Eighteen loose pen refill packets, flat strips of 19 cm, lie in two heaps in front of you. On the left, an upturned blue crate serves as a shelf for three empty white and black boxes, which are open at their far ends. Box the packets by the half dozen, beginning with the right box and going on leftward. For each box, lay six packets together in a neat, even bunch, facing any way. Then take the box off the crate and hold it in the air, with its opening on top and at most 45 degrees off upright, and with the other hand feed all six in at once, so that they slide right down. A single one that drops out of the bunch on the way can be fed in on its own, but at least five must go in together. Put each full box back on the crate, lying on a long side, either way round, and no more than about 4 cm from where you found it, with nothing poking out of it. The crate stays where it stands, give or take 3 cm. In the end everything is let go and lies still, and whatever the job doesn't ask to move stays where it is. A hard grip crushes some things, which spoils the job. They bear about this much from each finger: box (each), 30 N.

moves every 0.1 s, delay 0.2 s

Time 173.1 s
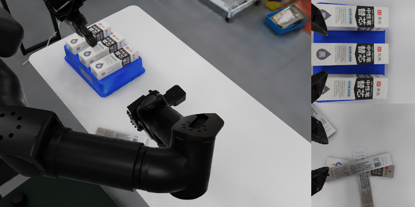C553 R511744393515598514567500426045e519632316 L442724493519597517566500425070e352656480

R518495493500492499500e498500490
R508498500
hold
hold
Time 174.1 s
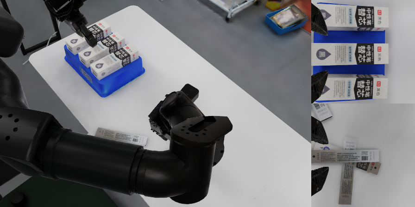C553 R522746394513598516577500436045e520631318 L442724493519597517566500425070e352656480

R520523521
R516521516
R512520511500500499500e499516516
R507517505e499515508
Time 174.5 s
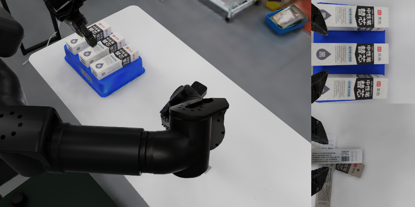C553 R530754403514598516577500436045e520634330 L442724493519597517566500425070e352656480

R502515502
R501509501
R501505501
R501501501500500500483
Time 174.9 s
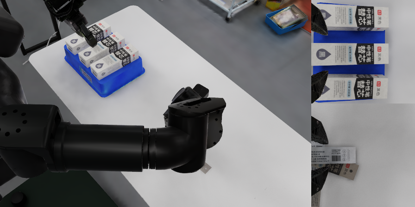C553 R531760405514598516577500436045e520638333 L442724493519597517566500425070e352656480

R501500501500500500483
R501500500500500500486
R500500500500500500494
R500500500500500500495
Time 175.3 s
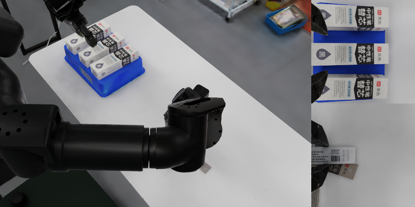C553 R532760405514598516577500436034e520638334 L442724493519597517566500425070e352656480

R500500500500500500495
R500488500500502500505
R499476500500504500500
R480473503501516499500
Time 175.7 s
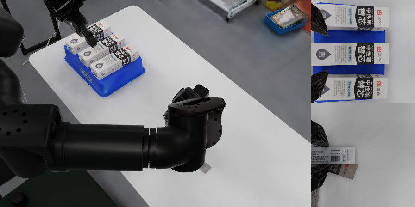C553 R531759404514598516576499435034e520638332 L442724493519597517566500425070e352656480

R460478505502528498500
R438491503502533500500
R434500502501533500500
R452503501500519501500e496528508
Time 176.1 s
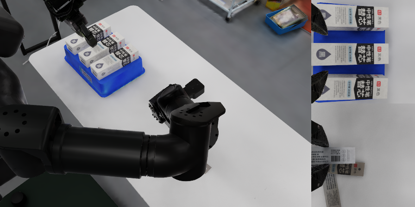C553 R521750406523597511548498412034e520640330 L442724493519597517566500425070e352656480

R452503501501520502500e493532516
R450502502501532500500
R436504502501531501500
R440505502501528500500
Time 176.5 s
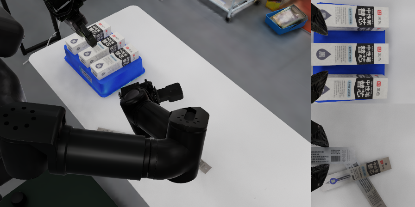C553 R503750407527596502511499401034e517651337 L442724493519597517566500425070e352656480

R455512500500520501500
R468519501500513501500e480516534
R487520498499507500500e488507521
R496516499
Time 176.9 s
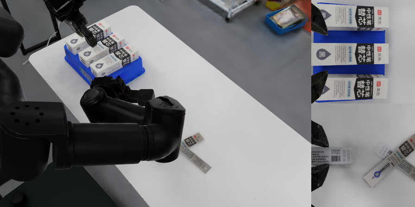C553 R485755408526596494479500402034e510662352 L442724493519597517566500425070e352656480

R503509499
R500505497
R500502498
R500502498e500494506
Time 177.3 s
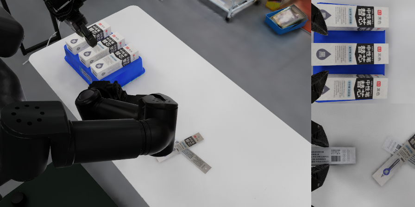C553 R484758408526596494478500402034e507664356 L442724493519597517566500425070e352656480

R500502499500500500514e500493507
R502498501501500499513
R500500499500500500510
R500501498
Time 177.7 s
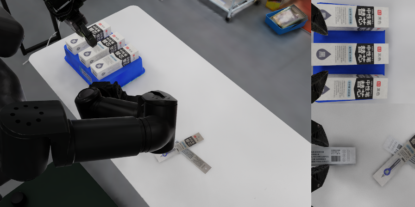C553 R484759408527596494478500402042e507663357 L442724493519597517566500425070e352656480

hold
hold
hold
hold
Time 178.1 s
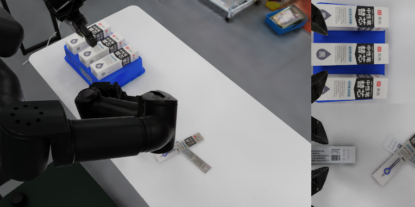C553 R484759408526596494478500402045e507663357 L442724493519597517566500425070e352656480

hold
hold
R501488500500499500500
R502476499500497500500
R522472493500486501500
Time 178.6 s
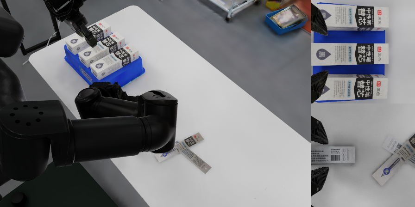C553 R484758407526596494479500402045e510659354 L442724493519597517566500425070e352656480

R541474486500476502500
R556479479500473501500
R558483478500471501500
R555487478500474501500
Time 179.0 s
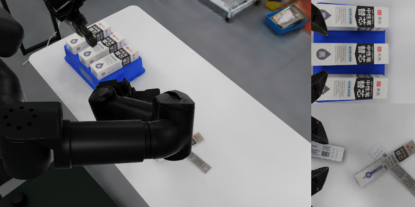C553 R496748403524597502509499400045e517647340 L442724493519597517566500425070e352656480

R552488481500478501500
R543490485500483501500
R537491488500486500500
R522495494500493499500
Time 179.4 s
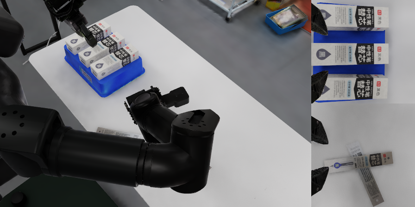C553 R513744395518598509543500410045e520634320 L442724493519597517566500425070e352656480

R511497498
hold
hold
hold
